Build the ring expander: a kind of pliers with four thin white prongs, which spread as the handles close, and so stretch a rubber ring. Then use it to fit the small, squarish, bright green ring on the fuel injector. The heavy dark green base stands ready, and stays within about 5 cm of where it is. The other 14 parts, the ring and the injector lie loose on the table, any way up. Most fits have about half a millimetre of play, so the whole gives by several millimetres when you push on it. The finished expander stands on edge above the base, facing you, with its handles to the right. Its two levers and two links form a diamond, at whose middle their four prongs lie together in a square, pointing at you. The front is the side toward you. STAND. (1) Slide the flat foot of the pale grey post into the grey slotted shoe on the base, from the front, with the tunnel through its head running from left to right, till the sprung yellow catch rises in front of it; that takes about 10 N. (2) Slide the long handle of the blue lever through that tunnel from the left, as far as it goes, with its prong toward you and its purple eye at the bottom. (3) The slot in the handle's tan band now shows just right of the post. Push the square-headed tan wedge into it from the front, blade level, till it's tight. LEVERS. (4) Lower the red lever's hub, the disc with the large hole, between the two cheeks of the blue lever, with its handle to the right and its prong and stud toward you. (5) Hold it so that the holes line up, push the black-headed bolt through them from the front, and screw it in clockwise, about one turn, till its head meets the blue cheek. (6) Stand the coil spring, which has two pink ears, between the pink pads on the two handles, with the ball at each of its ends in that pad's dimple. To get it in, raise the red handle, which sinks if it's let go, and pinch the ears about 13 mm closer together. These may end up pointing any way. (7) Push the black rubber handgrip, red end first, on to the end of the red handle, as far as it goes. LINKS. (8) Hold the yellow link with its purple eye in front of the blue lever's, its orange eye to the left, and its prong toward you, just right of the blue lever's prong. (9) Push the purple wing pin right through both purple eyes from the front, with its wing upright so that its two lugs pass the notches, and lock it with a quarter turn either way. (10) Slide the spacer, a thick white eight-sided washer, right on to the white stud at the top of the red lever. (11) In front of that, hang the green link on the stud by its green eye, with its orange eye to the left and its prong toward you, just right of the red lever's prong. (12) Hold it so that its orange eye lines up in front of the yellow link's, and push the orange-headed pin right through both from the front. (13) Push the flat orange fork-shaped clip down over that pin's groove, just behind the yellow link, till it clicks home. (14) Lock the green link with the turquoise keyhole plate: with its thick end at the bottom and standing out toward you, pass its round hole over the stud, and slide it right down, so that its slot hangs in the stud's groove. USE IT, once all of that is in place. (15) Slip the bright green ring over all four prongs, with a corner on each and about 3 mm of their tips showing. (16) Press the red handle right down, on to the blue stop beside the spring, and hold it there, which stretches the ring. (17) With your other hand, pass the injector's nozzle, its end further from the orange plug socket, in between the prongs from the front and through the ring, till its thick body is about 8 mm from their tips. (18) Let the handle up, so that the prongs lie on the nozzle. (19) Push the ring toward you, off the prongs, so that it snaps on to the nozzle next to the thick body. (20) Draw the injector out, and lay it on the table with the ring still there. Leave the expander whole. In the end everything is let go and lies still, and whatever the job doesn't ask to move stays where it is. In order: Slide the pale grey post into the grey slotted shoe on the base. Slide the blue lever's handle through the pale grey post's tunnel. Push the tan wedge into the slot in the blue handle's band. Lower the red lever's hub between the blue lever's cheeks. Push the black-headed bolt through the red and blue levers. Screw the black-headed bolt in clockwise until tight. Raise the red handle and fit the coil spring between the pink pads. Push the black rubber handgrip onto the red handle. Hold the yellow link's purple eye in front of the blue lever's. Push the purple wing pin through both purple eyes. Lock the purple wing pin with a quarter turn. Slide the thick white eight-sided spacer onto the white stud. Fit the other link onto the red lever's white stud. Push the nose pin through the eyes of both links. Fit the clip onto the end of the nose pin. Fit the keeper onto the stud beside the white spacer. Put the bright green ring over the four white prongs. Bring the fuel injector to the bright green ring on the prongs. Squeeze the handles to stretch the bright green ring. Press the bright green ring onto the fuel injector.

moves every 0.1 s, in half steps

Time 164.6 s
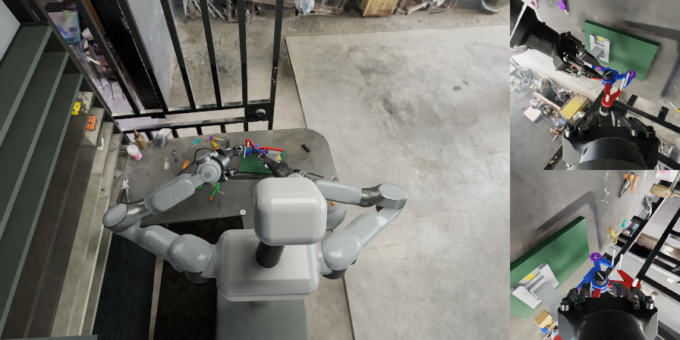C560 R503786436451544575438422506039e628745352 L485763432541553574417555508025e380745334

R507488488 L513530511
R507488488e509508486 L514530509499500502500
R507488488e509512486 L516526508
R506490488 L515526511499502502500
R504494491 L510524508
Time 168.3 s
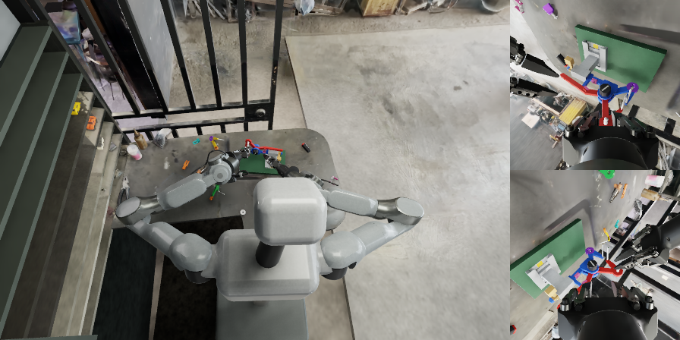C560 R512772422451544575438422506039e637745339 L493777438541554573415551509025e386752342

L507510513
L505512513
L505510513500500502500
L505510513
L503506505
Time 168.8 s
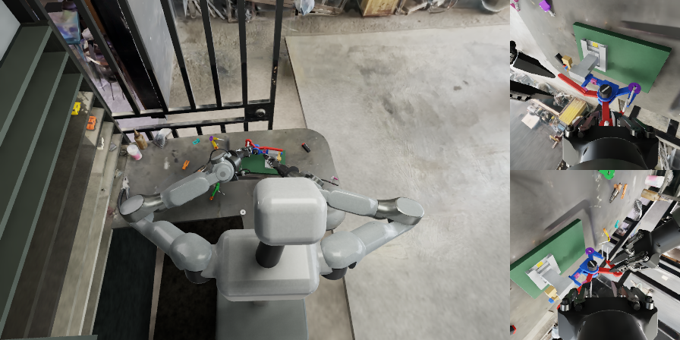C560 R512772422451544575438422506039e637745339 L495780441540554573414551510025e388753344

L501504506
L504506507
L504508509
L502508508
L501506506
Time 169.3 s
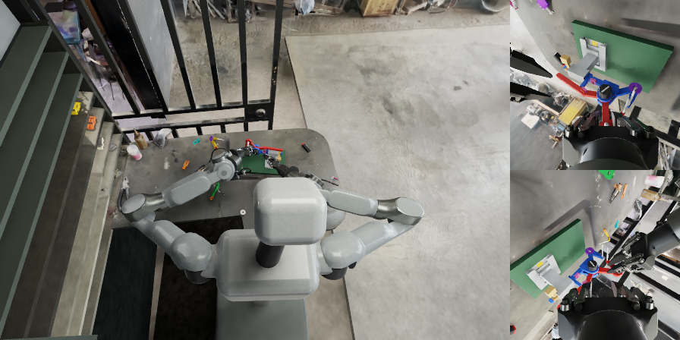C560 R512772422451544575438422506039e637745339 L496781443540554574414551509025e389753345

L503506505
L504506507
L504506507
L503506505
L503506505
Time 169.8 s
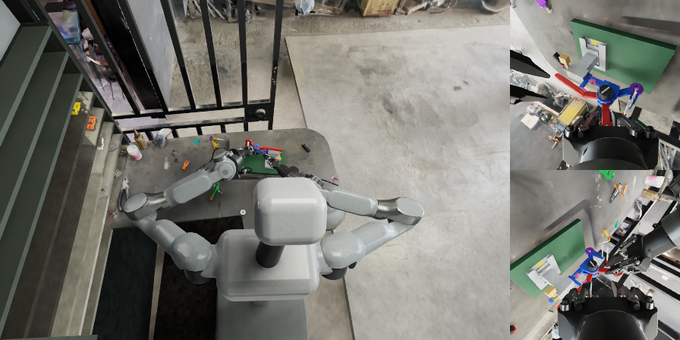C560 R512772422451544575438422506039e637745339 L497782445540554574414551510025e390754346

L501506506
L501506506
L503506505
L503504505
L501502504
